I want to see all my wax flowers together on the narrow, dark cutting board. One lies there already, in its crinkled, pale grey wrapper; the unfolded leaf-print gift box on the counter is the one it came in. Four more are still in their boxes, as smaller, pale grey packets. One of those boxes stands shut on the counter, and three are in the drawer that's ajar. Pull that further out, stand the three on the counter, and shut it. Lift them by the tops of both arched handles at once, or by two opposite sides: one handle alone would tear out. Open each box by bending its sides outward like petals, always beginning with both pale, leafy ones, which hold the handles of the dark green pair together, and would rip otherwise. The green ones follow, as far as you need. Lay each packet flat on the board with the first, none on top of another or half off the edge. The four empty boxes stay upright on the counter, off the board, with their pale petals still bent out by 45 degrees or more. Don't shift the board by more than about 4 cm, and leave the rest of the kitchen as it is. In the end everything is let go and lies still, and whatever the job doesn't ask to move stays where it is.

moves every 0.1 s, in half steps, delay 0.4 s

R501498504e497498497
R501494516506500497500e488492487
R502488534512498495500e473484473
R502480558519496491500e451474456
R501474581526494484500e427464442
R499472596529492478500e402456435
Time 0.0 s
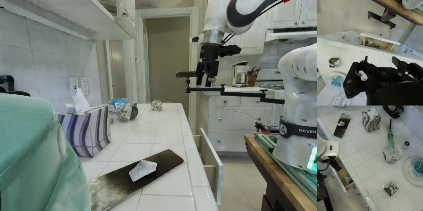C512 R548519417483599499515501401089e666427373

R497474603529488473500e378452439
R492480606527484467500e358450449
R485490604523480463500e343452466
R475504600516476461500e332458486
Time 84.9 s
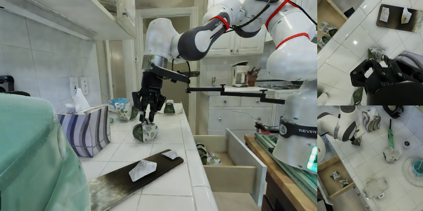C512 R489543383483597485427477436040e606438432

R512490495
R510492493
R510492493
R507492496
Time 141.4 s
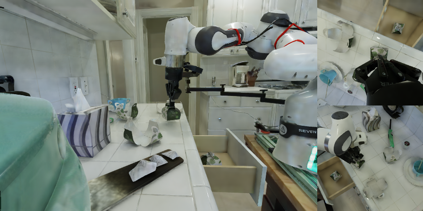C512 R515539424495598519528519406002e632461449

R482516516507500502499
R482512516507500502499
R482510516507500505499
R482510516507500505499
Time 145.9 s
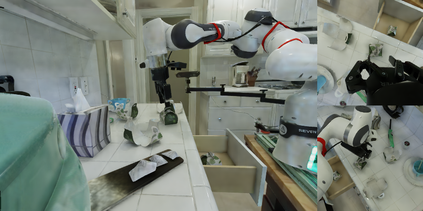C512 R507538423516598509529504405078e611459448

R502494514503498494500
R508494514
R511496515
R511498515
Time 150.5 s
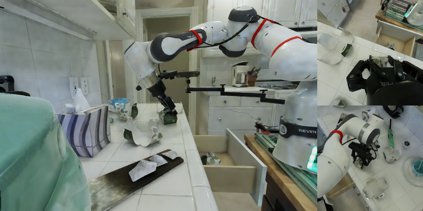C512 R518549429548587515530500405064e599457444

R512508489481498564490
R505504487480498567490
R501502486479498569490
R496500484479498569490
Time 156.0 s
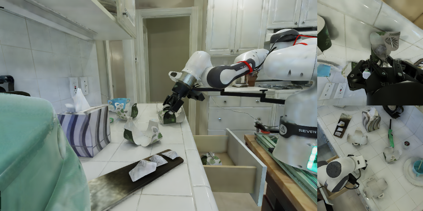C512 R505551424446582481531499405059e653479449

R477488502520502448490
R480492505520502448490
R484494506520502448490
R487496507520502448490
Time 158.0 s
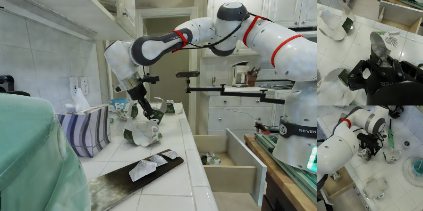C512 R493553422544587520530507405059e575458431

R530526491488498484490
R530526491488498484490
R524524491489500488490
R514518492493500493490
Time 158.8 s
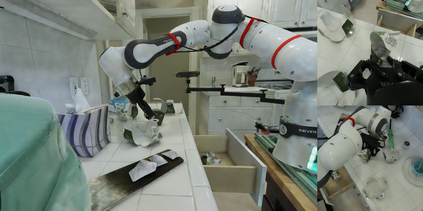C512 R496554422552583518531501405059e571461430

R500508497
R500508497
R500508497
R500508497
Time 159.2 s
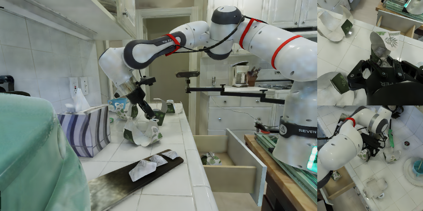C512 R496555422553583518531501405059e571462430

R500508497
R500508497
R500508497
R500508497
R500510497499500499520
R500512497499500499520
R493474495494500514519
R485426498490500531510
R483382502488500546500
R493356507488500555500
R514382515496484539500
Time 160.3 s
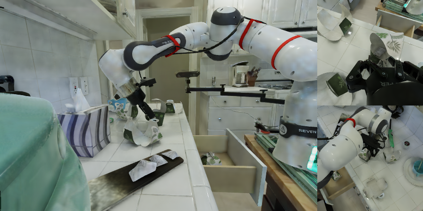C512 R496557420552584515531498405078e574461432

R529422514505466523500
R537462507511452509500
R532480503514446506500
R528482510517442506500
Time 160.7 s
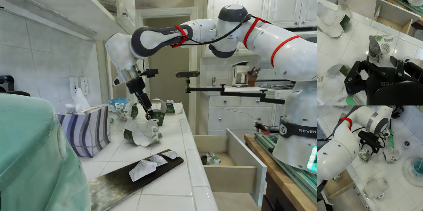C512 R491542419533594506531495405079e581458435

R530478518517440506500
R532476522518440505500
R532476525518440505500
R532476525518440505496
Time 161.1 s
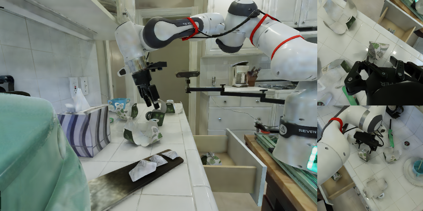C512 R496540417529595514555495417079e590453438

R530476524517440506500
R530474524518440508500
R529476522518440508500
R529476522517440506500
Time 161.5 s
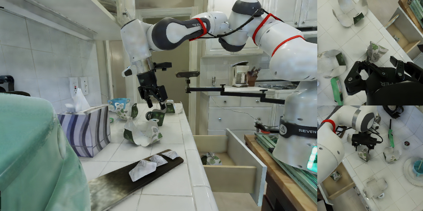C512 R500541416524595522574496433078e594452439

R527478521517440506500
R526478519517442506500
R525478518517442506500
R525478515515442508500
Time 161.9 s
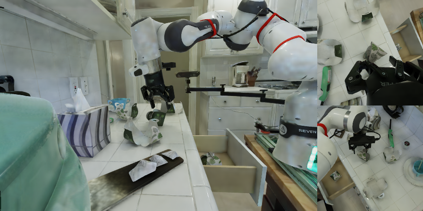C512 R504540416516594529590498457074e601450441

R524478514514440506500
R516480515512456508500
R515480513510460507500
R511480512510462507500
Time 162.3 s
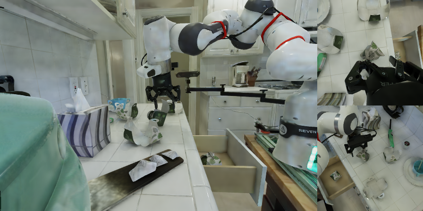C512 R509540417507593536599498484074e609449442

R508478512510462507500
R511478512511462509495
R511478512511460509495
R512478510511460509500
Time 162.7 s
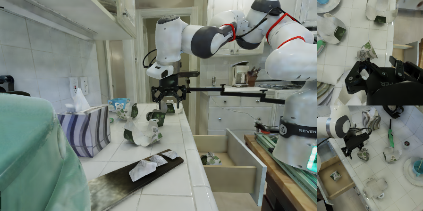C512 R512540417500593538600498505074e616450443

R508478512510472507500
R502478514508482509500
R497478514508490509500
R492476515508494509500
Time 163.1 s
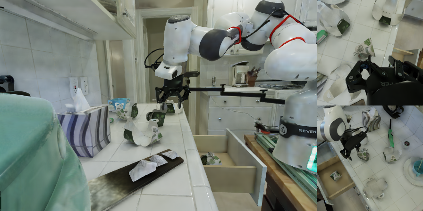C512 R514541416493592538597498524070e622451445

R492476515508496509500
R491476517510496507500
R494480514508498506500
R498488510507498505500
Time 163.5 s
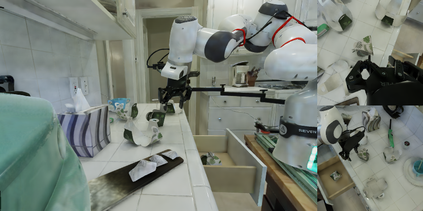C512 R516541416491592537596498529070e625453445

R500494508
R500498506
R501500504
hold
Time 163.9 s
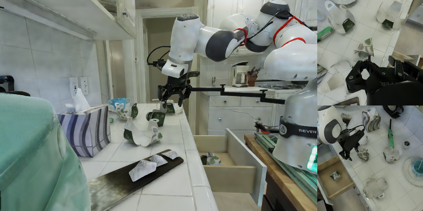C512 R514538417487591539595500531070e627452445

hold
hold
hold
hold
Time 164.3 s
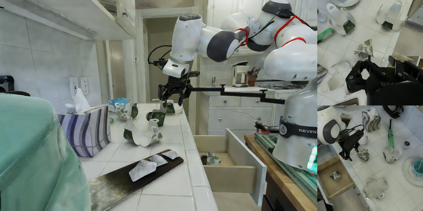C512 R515538418486590541595500531070e628451444

hold
hold
R505486479
R510474461
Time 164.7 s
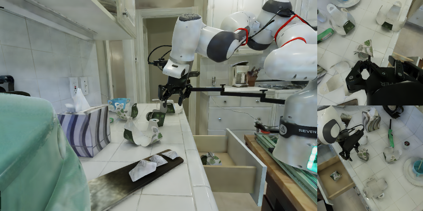C512 R515538418486590542595500531070e627450444

R503466451500512500500
R496466449501524499500
R478472458506540497493
R457474469509550495493
R443472477512556495490
R434474482512560495495
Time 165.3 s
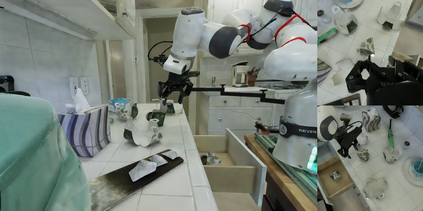C512 R514534412485590541596502529070e625448442

R432478489512562495492
R435480495513562493500
R441488501513562493493
R445494502513562493500
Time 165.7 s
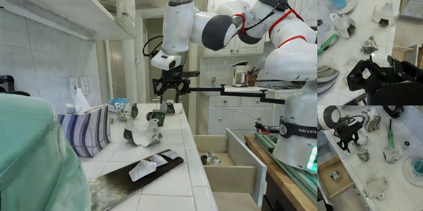C512 R508531407495589544600503506057e612443437

R452502507513562493494
R457510507510562493500
R463520510509562492494
R467528511507562490500
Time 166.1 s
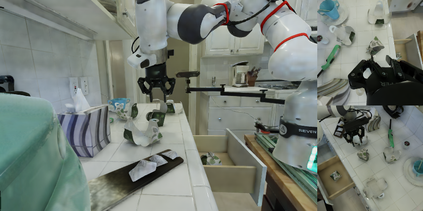C512 R497529406509587548596504474049e593438426

R473534512506558489493
R480540505503552489500
R486544499502544487500
R499542493499532487500
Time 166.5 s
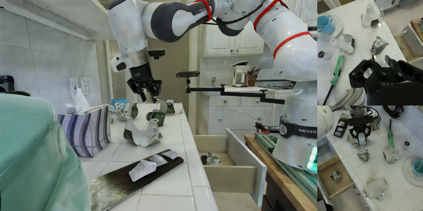C512 R489529408521585548585508448042e581440420

R503542492498526486500
R507542490499524484500
R509542492499524484500
R507544490499524484500
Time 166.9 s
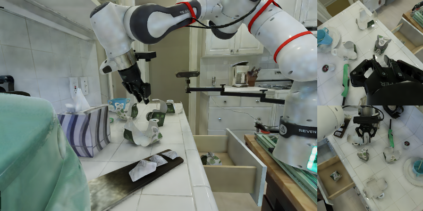C512 R484531410528585545574511433039e574444417

R507546490499524484500
R510546490498522483500
R516542488498516483500
R519540485498512483500
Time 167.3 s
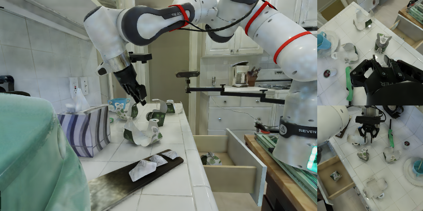C512 R481532411532585542566512426039e570447416

R523536484498508483500
R525536485498506483500
R527536486498504483500
R527536486498504483500
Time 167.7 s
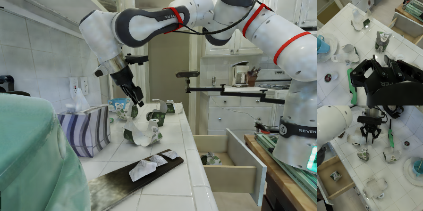C512 R480533412534585540561512422039e568449415

R522532488498504486500
R512522492499502490500
R504510496
hold
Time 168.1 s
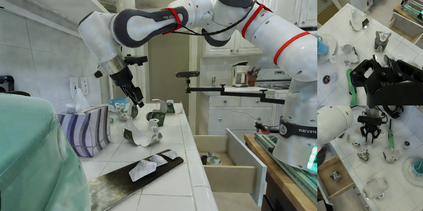C512 R481535411538584539561510421039e566451415

R500494503
R500494503
R501494501
R501496501
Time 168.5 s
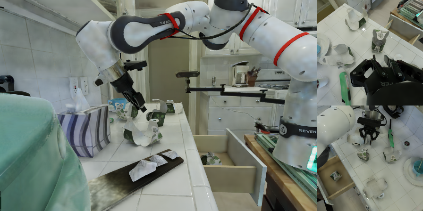C512 R483539409542582538560506420039e564453415

R503496500
R503496500
R503496500
R503496500
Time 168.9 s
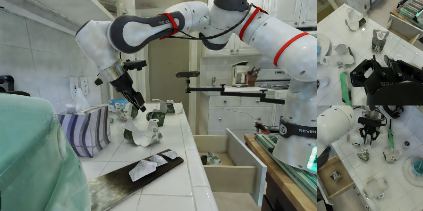C512 R482538410542582538560507420039e564453415

R503496500
hold
hold
hold
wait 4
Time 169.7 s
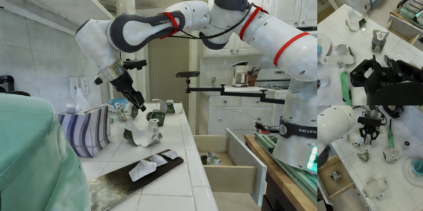C512 R483538410542582539560507420039e564453414

hold
R510518510
R516530515
R518536516
R515538516
R509536513
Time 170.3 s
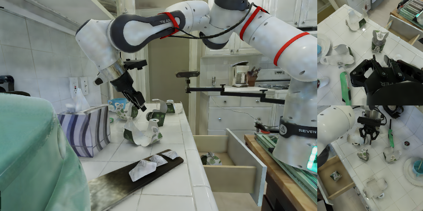C512 R483538410542582539560507420039e565453415

R504532510501500507500
R498526507501500507500
R495524507501500507500
R495522507504502507500
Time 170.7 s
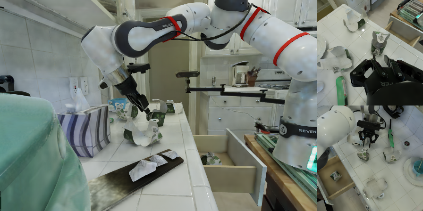C512 R487542412544581538560505420039e566453417

R494522508504502507500
R494524508504500507500
R491520508504500507500
R488516508504500507500
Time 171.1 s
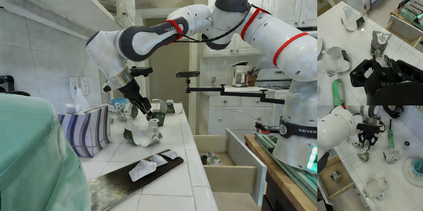C512 R489545413544582537561504420039e568453419

R486514505504500507500
R484512504504500507500
R484510504504500507500
R484510504504502507461
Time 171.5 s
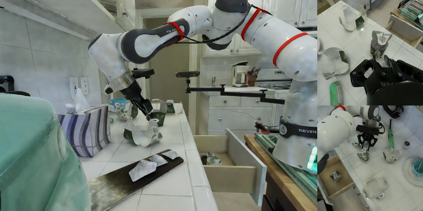C512 R490546414544582537561504420039e568453420

R486510502503502506461
R490508501501502504465
R494508500501500501475
R499506499500500500485
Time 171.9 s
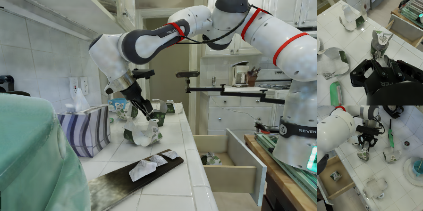C512 R490547414543582538561505421036e568453420

R499504499500500500495
R499504499
R499504499
R499504499
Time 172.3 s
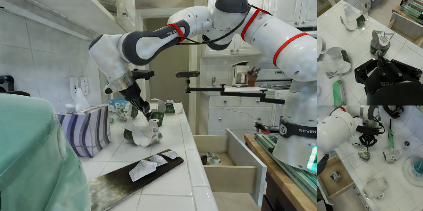C512 R489547415541582539560507421003e568453420

R499504499
R500504497
R500504497
R500502497
R500502497
R500502497
R500502497
R500502497
R500502497
R500502497
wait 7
R506490500492502515498
R513478505485502531498
R521468511480504543498
R534460525478504550498
R548458532482502552498
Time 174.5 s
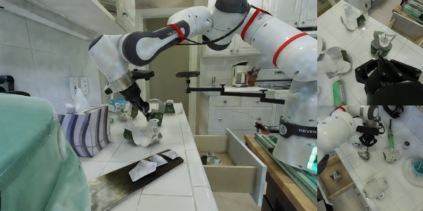C512 R488547415541583539560508420003e571452422

R555458533487502550498
R560464532491502549498
R560470529491502549498
R560478526491502549498
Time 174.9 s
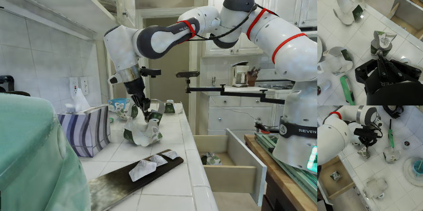C512 R488545414519595524555510417003e585449430

R558484525490502548498
R557488523488502549498
R554490521485502549498
R553492519484502550498
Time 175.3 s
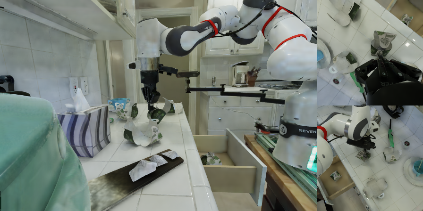C512 R494540419490598514548517414003e613445439

R553494519482502552498
R553496519482502552498
R552502518484502550498
R540504514489500535498
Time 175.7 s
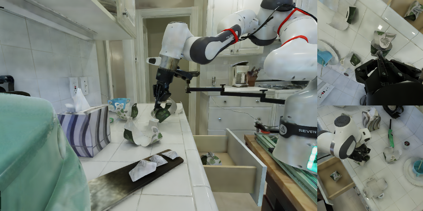C512 R499539421468594508542522412003e633448441

R535506511490500531498
R526506514492500527498
R525508518495500524498
R526510522496502520498
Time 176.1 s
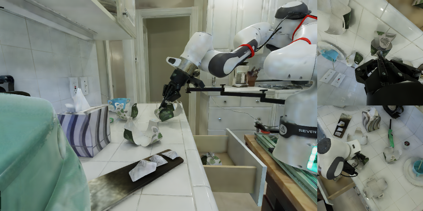C512 R506539423444583500535523409003e652458442

R523508522498502513498
R518514519500502506498
R513518518
R512524519503500497498
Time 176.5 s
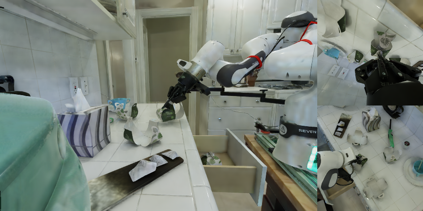C512 R508539423433574495532523408003e661466441

R511522520
R509518522
R508514520506500497498
R506512521506500497498
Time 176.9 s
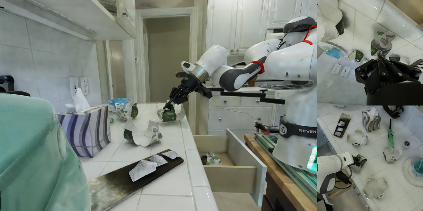C512 R510540423430571494530521407003e665471441

R506512521507500496498
R506510521506500497498
R506508519506500497498
R507508513506498497498
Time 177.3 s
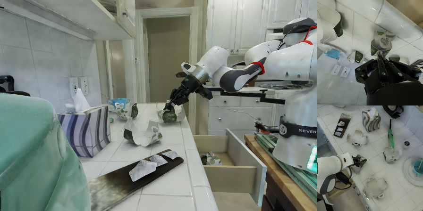C512 R510541423430571493530520407003e665471441

R505506509
R504504504
hold
hold
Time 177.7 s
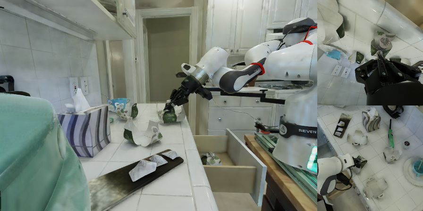C512 R510542425431572494530521407003e665471441

hold
hold
R500498497
R500498497
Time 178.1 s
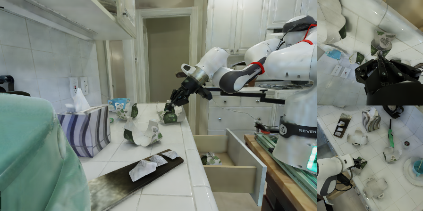C512 R511542426431573495530523408003e664469441

R500498497
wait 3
R500498497499500501534
R500498497499500501534
R500498497500500500530
R500500497500500500521
R500500497500500500511
